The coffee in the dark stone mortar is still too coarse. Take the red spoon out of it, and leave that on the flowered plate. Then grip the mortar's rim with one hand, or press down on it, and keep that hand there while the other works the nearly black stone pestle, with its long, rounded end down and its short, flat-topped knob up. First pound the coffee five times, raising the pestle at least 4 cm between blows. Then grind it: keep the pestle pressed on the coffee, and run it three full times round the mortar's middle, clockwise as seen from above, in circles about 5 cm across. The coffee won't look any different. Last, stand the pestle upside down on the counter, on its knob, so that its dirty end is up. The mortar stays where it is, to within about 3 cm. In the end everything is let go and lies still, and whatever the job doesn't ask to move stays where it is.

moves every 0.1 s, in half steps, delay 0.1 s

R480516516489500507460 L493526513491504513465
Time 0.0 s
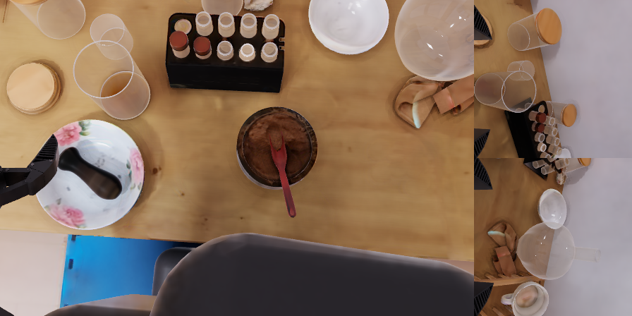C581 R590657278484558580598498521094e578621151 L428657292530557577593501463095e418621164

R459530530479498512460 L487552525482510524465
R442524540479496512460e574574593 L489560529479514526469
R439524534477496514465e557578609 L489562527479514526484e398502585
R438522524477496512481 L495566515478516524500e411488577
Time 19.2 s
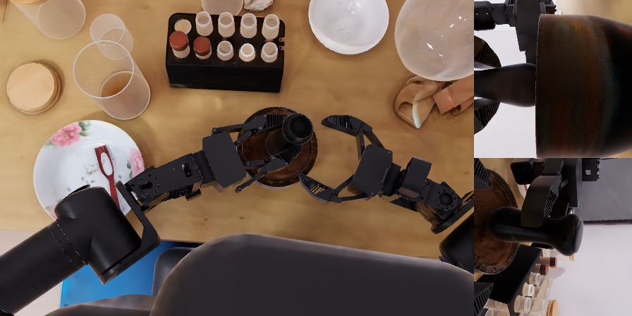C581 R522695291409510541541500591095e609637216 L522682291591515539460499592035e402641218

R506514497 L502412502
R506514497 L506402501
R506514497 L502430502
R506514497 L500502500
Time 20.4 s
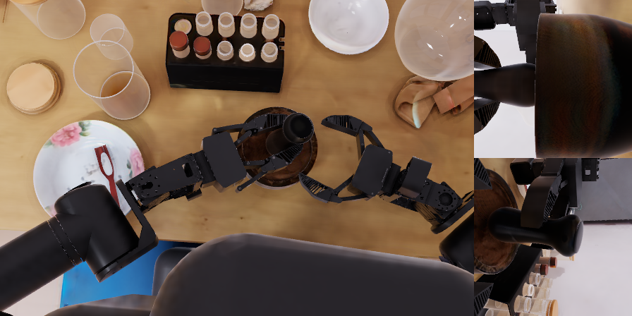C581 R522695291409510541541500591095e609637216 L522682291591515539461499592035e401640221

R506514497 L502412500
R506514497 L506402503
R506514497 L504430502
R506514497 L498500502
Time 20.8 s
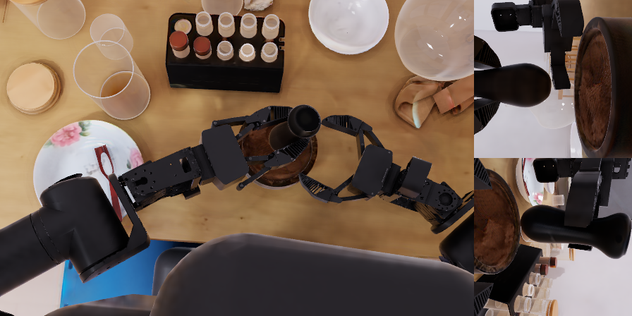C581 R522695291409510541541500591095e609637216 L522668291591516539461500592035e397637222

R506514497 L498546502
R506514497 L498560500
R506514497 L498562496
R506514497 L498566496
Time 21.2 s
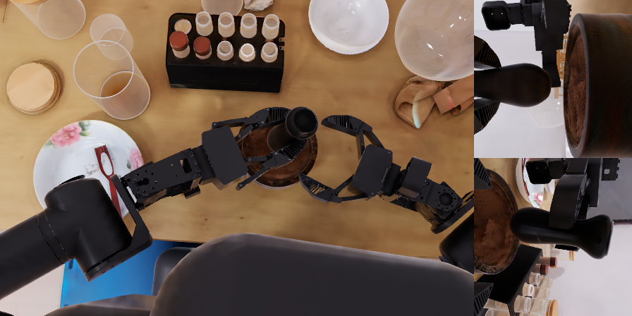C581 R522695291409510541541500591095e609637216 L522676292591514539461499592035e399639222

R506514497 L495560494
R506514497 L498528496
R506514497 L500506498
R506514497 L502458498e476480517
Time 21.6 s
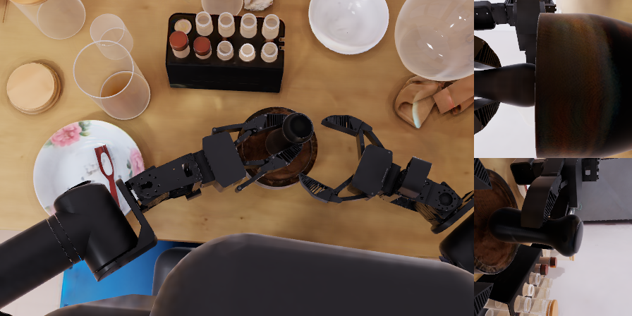C581 R522695291409510541541500591095e609637216 L522682292591515539461499592035e400640222

R506514497 L504412500e460466522
R506514497 L506402501
R506514497 L504430500
R506514497 L498502502
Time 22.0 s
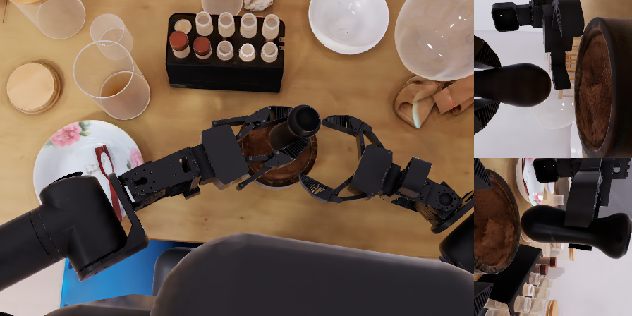C581 R522695291409510541541500591095e609637216 L522668291591516539461500592035e396637224

R506514497 L500546502
R506514497 L498560500
R506514497 L498560496
R506514497 L498566496
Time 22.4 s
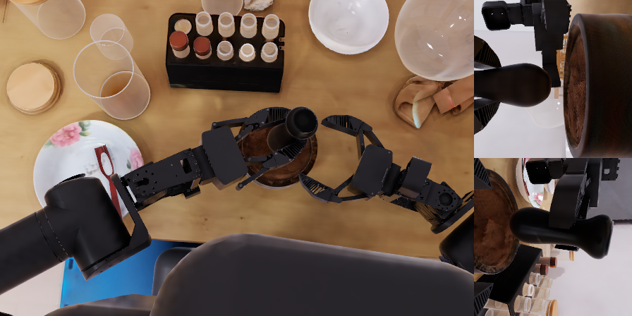C581 R522695291409510541541500591095e609637216 L522676292591514539461499592035e398638224

R506514497 L495560494
R506514497 L498530496
R506514497 L500506498
R506514497 L502458498
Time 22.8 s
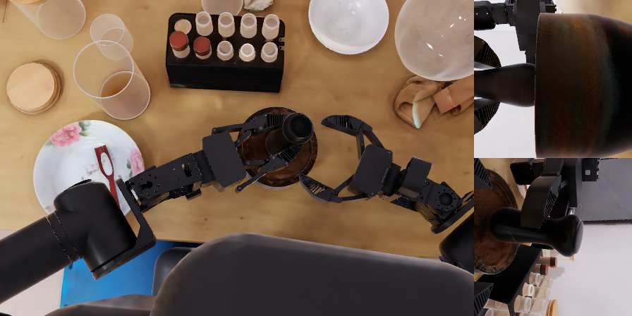C581 R522695291409510541541500591095e609637216 L522682292591515539461499592035e399639223

R506514497 L502410500
R506514497 L504402504
R506514497 L502430502
R506514497 L500502500
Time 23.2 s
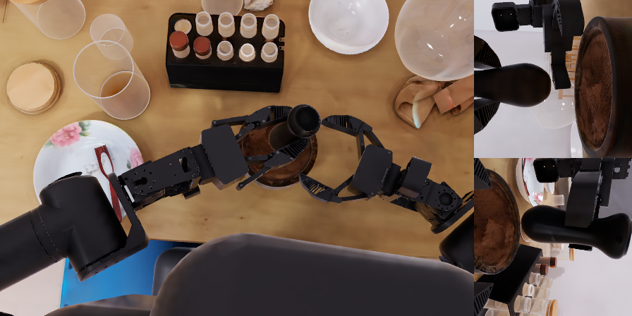C581 R522695291409510541541500591095e609637216 L522668291591516539461500592035e396637224

R506514497 L500546502
R506514497 L498560500
R506514497 L498556496
R506514497 L498552496
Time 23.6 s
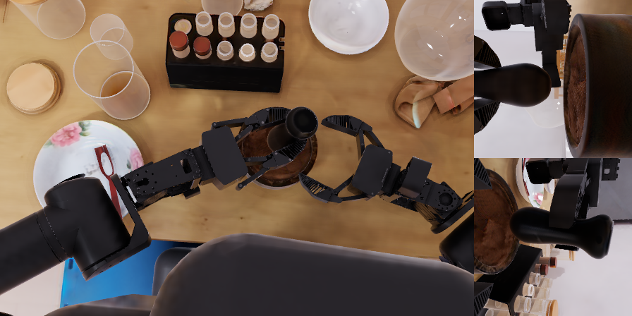C581 R522695291409510541541500591095e609637216 L522676292591515539461499592035e398638223

R506514497 L497556494
R506514497 L498538496
R506514497 L500516498
R506514497 L500506498e497496510
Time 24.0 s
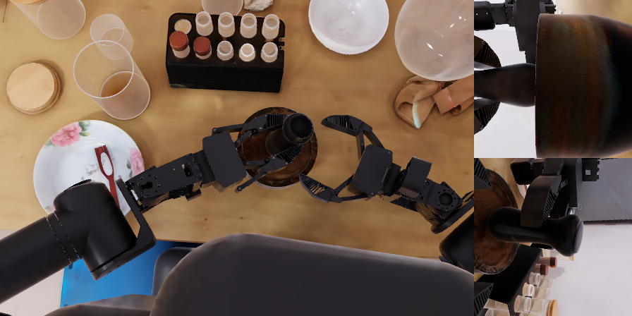C581 R522695291409510541541500591095e609637216 L522683291591515539461499592035e400640223

R506514497 L499492508e492492517
R506514497 L498478518
R506514497 L498472524
R506514497 L497474526
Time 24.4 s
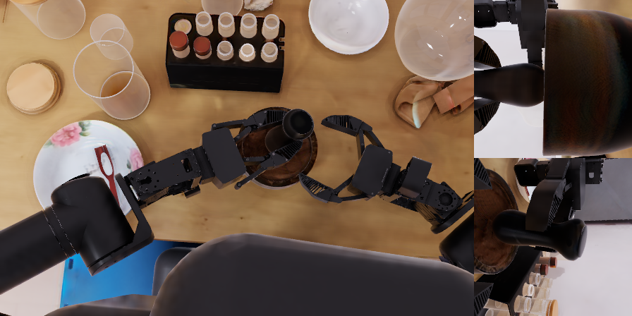C581 R522695291409510541541500591095e609637216 L522680294591516539461500592035e399639225

R506514497 L498488516
R506514497 L499494508
R506514497
R506514497
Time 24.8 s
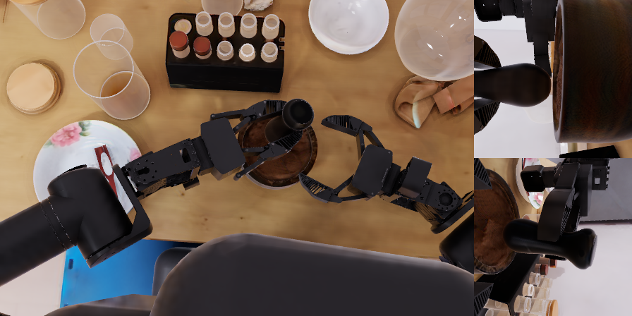C581 R522695291409510541541500591095e609637216 L521678296591516539461499592035e400640227

R506514497
R506514497
R506514497
R506514497
R506514497
R506514497
R506514497
R506514497
R506514497
R506514497 L524516500
R506514497 L548534501
R506514497 L544536473
R506514497 L523526449
R506514497 L492516441498500498490
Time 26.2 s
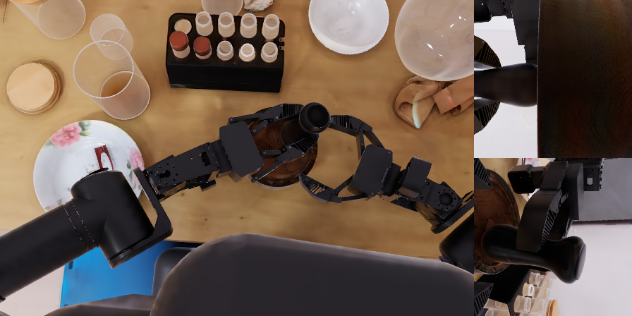C581 R522695291409510541541500591095e609637216 L529682293591515540460498592035e404642226

R506514497 L472512441
R506514497 L449510469
R506514497 L441508492e458466504
R506514497 L450504527e472476519
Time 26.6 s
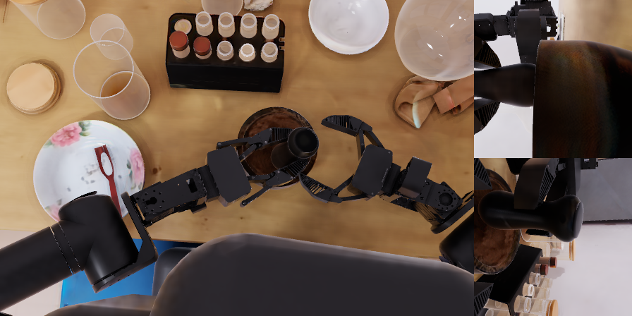C581 R522695291409510541541500591095e609637216 L520682286591513539461500592035e399639223

R506514497 L466502546
R506514497 L496498555
R506514497 L518500556502498500490
R506514497 L543500532
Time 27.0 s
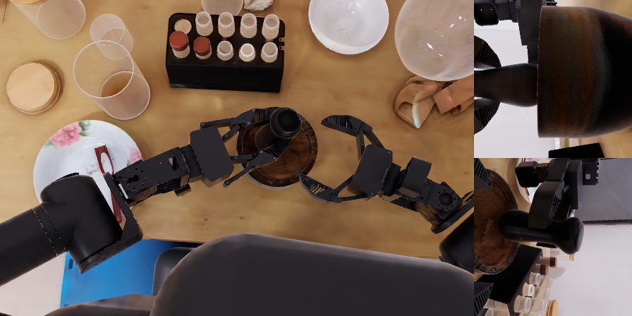C581 R522695291409510541541500591095e609637216 L519682296591514539461500592035e399639227

R506514497 L553508511
R506514497 L550510475
R506514497 L538514454
R506514497 L508514441
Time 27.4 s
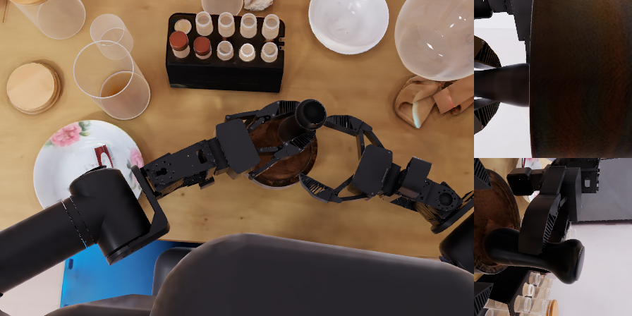C581 R522695291409510541541500591095e609637216 L528682295591513540460499591035e404642227

R506514497 L487512435498502498490
R506514497 L459512456
R506514497 L445510473
R506514497 L444506508
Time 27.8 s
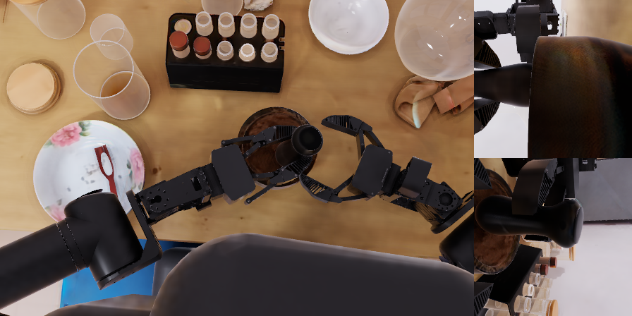C581 R522695291409510541541500591095e609637216 L522682286591511539460500592035e400640224

R506514497 L453504531
R506514497 L479502550
R506514497 L502500560502500500490
R506514497 L531500545
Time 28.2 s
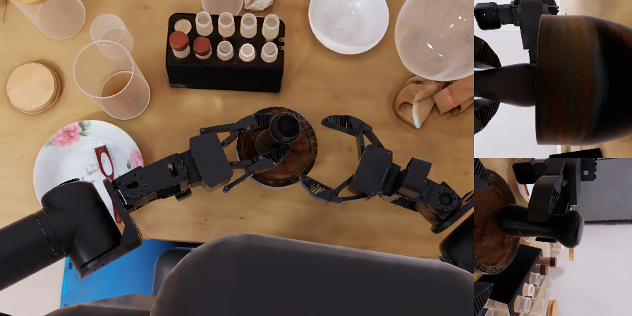C581 R522695291409510541541500591095e609637216 L518682294592512538461501592035e399639226

R506514497 L545504530
R506514497 L552508495
R506514497 L547512471
R506514497 L525516447
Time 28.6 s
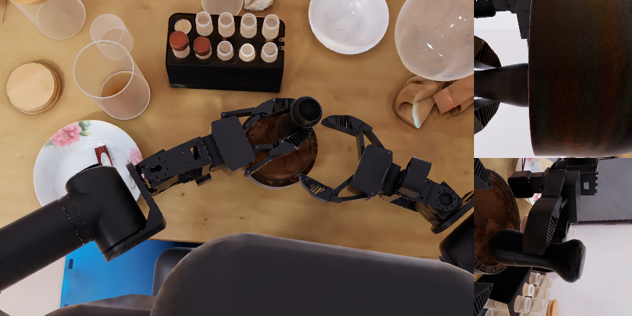C581 R522695291409510541541500591095e609637216 L528682296591511539460500592035e404642227

R506514497 L503512435500500500490
R506514497 L474512442
R506514497 L453512455e459470490
R506514497 L445510490e460470504
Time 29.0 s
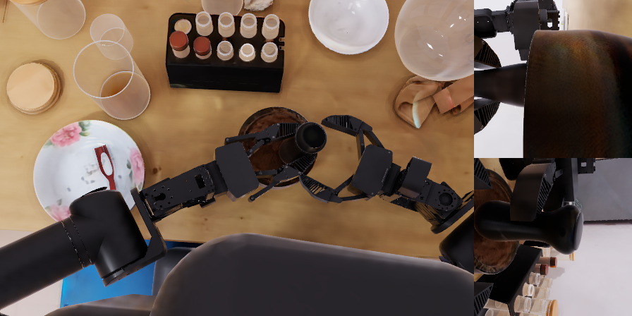C581 R522695291409510541541500591095e609637216 L524682287591510540460499592035e402641225

R506514497 L447506513
R506514497 L464504542500500500490
R506514497 L482502558
R506514497 L515502553
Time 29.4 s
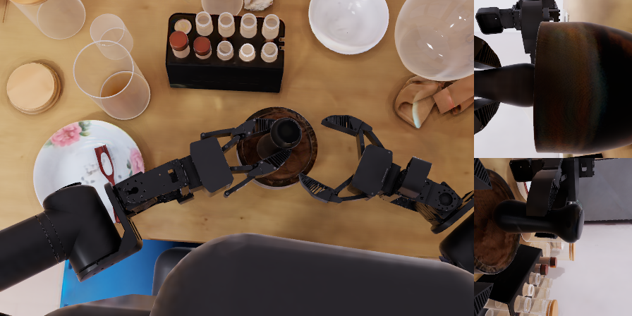C581 R522695291409510541541500591095e609637216 L517682293592510539461500592035e398638227

R506514497 L536502543
R506514497 L552504513
R506514497 L553510489
R506514497 L538514458
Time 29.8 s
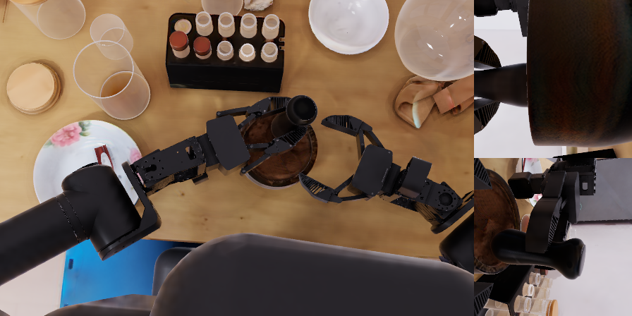C581 R522695291409510541541500591095e609637216 L527682297591509539460500592035e403642229

R506514497 L518514444
R506514497 L490514439500500498490
R506514497 L468514441
R506514497 L449512471
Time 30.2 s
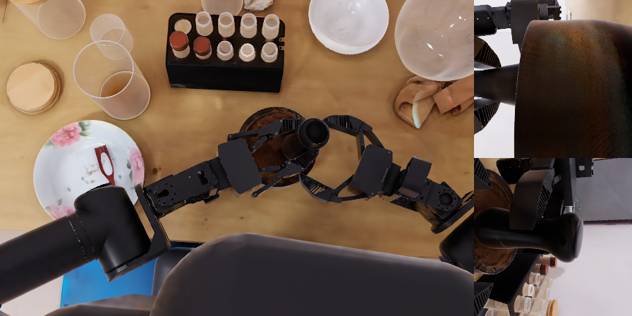C581 R522695291409510541541500591095e609637216 L526682288591507540460499592035e403642226

R506514497 L441510494
R506514497 L460510504
R506514497 L489462507
R506514497 L505414508
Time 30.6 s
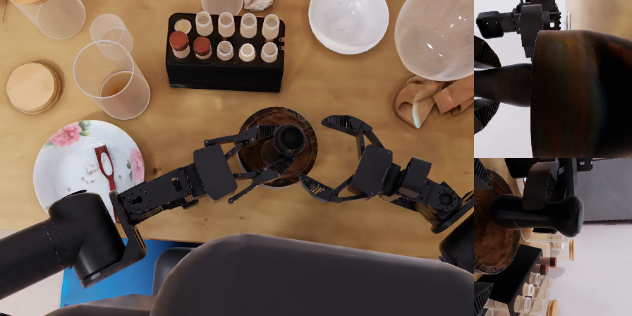C581 R522695291409510541541500591095e609637216 L519681287591510540460500592035e397637225

R506514497 L507422507
R506514497 L504468504
R506514497 L498508498
R506514497 L496506498
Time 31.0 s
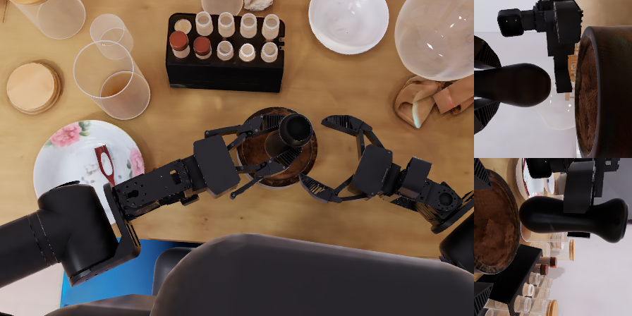C581 R522695291409510541541500591095e609637216 L520671288592508540460500592035e394634226

R506514497 L496506498
R506514497 L498506498
R506514497 L500504498
R506514497
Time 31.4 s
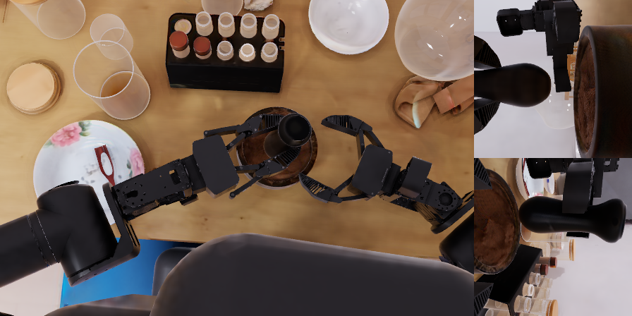C581 R522695291409510541541500591095e609637216 L520671289591508540460500592035e394634227

R506514497
R506514497
R506514497
R506514497
R506514497
R506514497 L498522522498500504490
R506514497 L498544542497500508490
R506514497 L497548551497500508490
R506514497 L524536538
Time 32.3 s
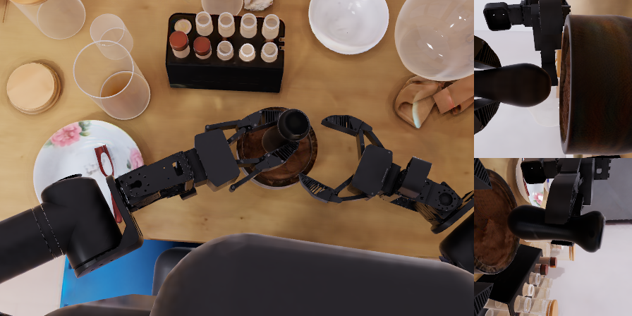C581 R522695291409510541541500591095e609637216 L520678293591513539461500592035e397637228

R506514497 L549532525
R506514497 L543520510
R506514497 L524514479
R506514497 L519512454
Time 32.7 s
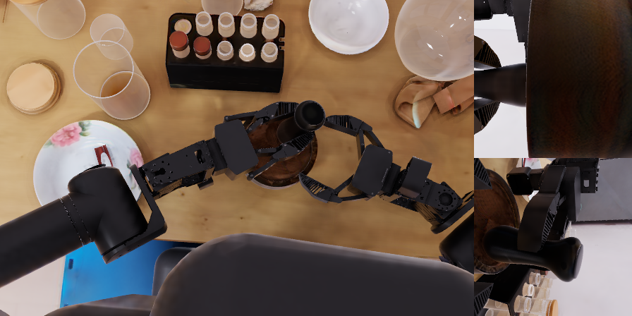C581 R522695291409510541541500591095e609637216 L527682296591513540460499592035e403641229

R506514497 L497512436
R506514497 L473514436
R506514497 L447512471
R506514497 L437510494
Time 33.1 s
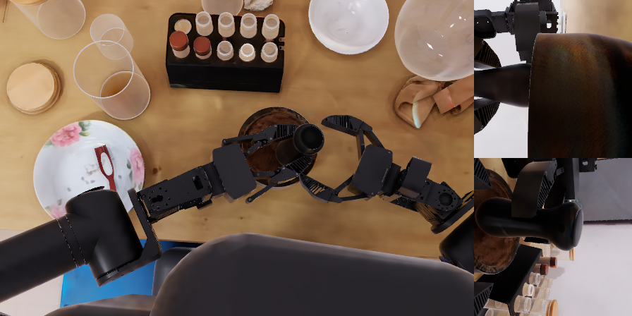C581 R522695291409510541541500591095e609637216 L524682286591511539461500592035e400639226

R506514497 L447506530
R506514497 L465504554
R506514497 L499504564502498502490
R506514497 L523502564
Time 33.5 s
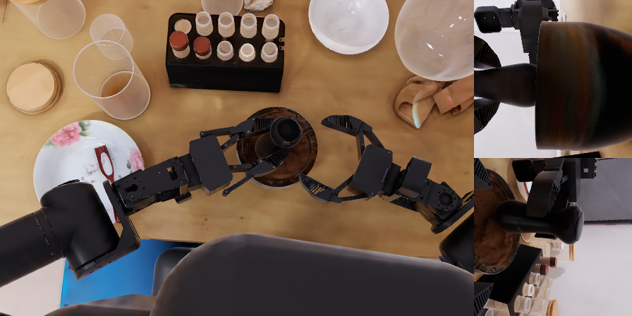C581 R522695291409510541541500591095e609637216 L518682294591512539461500592035e398637228

R506514497 L545504532
R506514497 L555506506
R506514497 L547508467
R506514497 L531512445
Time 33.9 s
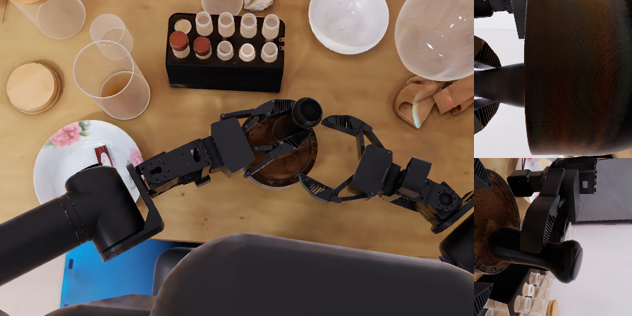C581 R522695291409510541541500591095e609637216 L527682296591512540460499591035e403641229

R506514497 L496512438
R506514497 L470512439496502498490
R506514497 L447512469
R506514497 L439510494
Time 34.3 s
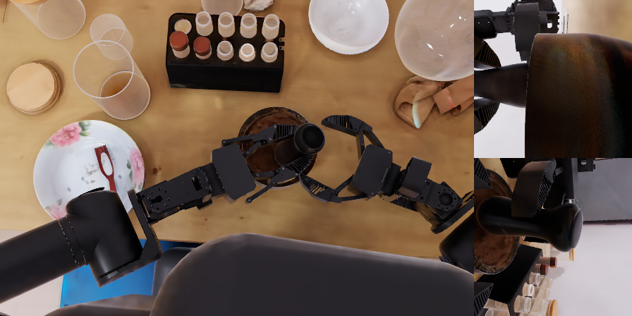C581 R522695291409510541541500591095e609637216 L523682286591510539460500592035e400640226

R506514497 L449506531
R506514497 L463504556
R506514497 L497504565
R506514497 L522502562
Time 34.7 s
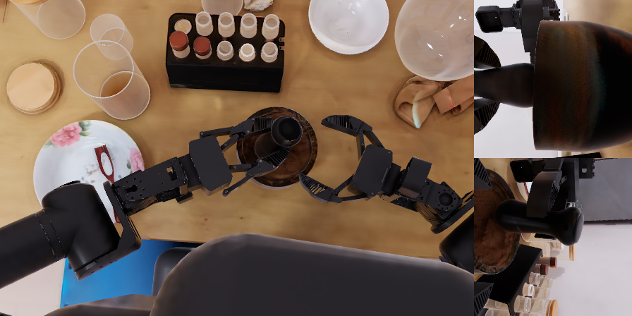C581 R522695291409510541541500591095e609637216 L517682294591511539461501592035e398638227

R506514497 L547504531
R506514497 L555506506502500500490
R506514497 L545508469
R506514497 L529512447
